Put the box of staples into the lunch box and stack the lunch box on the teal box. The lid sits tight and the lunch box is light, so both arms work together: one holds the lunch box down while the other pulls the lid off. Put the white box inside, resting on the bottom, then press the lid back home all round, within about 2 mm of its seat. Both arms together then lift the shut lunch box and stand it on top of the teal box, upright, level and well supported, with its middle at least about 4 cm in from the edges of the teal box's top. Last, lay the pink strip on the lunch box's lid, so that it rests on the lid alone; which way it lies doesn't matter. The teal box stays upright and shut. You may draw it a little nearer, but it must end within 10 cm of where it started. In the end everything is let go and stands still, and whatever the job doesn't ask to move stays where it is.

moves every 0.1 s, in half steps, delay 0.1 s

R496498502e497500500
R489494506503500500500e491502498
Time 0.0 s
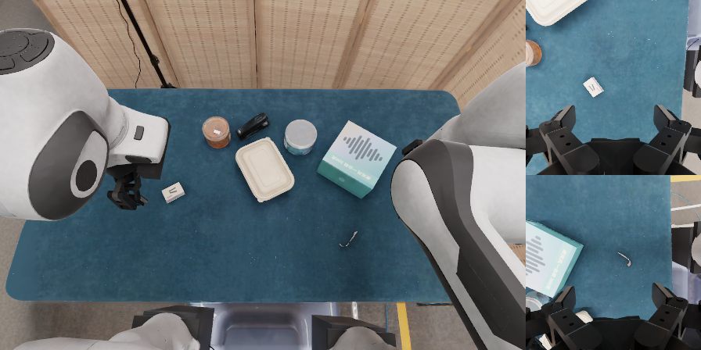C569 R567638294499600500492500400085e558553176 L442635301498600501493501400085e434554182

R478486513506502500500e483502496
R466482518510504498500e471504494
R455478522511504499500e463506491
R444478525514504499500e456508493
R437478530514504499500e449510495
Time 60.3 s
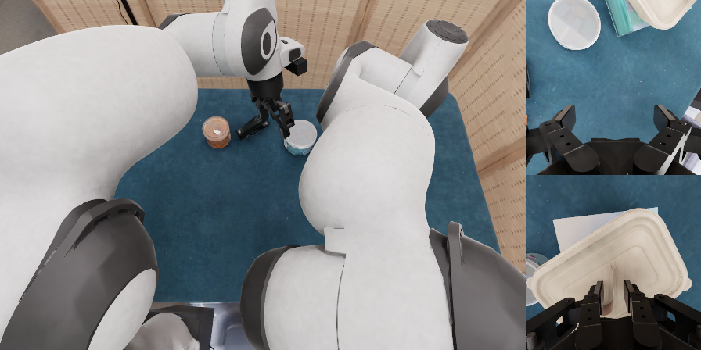C569 R569670342495600495577500436024e520564245 L507656344519594472553466422085e452556256

R502432491499500502540
R506432484499500502540
R517424468499500502540
R521412457498500499540
R512442468499500502540
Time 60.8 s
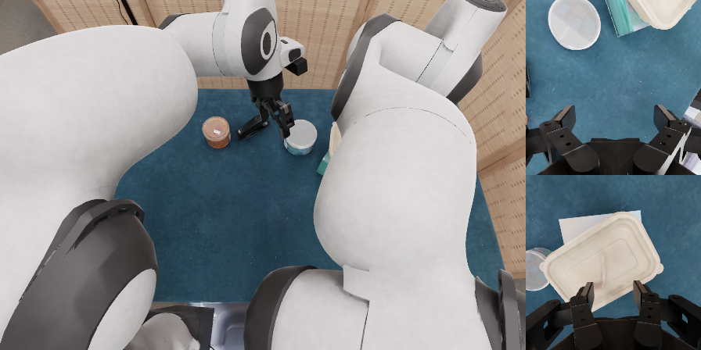C569 R572652338496600495577500436049e521561239 L507656344519594472553466422085e452556256

R501484490499500502531
R497512500498500499522
R502504501501500498513
hold
hold
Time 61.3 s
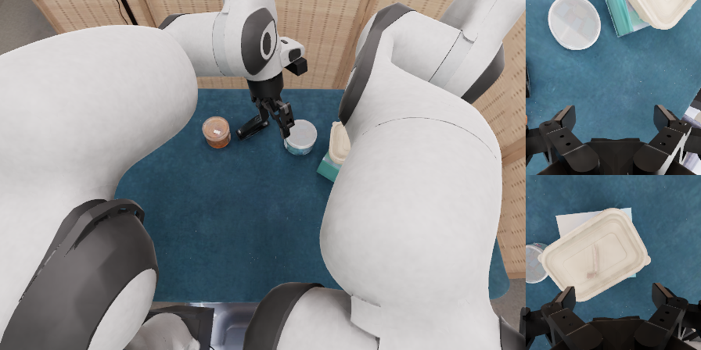C569 R573648336496600495577500436085e521559235 L507656344519594472553466422085e452556256

hold
hold
hold
hold
hold
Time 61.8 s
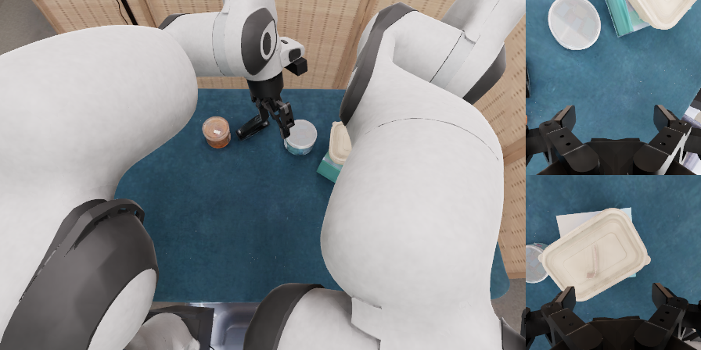C569 R573648335495600495577500436085e521559235 L507656344519594472553466422085e452556256

hold
hold
hold
hold
hold
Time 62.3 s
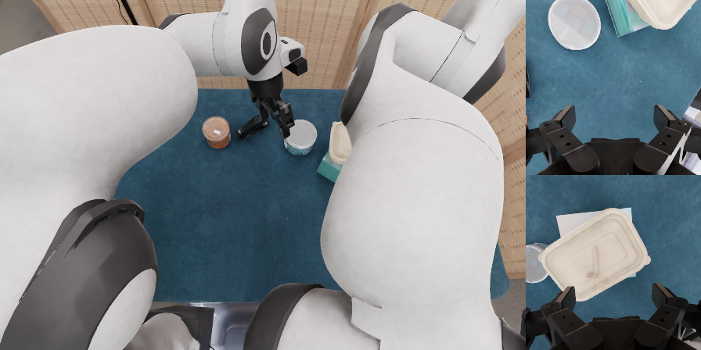C569 R573648335495600495577500436085e521559235 L507656344519594472553466422085e452556256

hold
hold
hold
hold
hold
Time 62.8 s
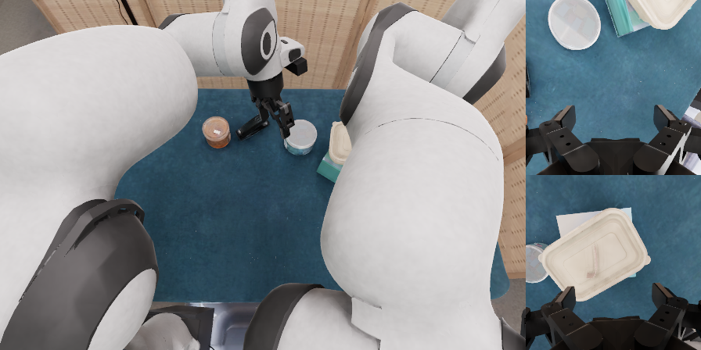C569 R573648335495600495577500436085e521559235 L507656344519594472553466422085e452556256

done
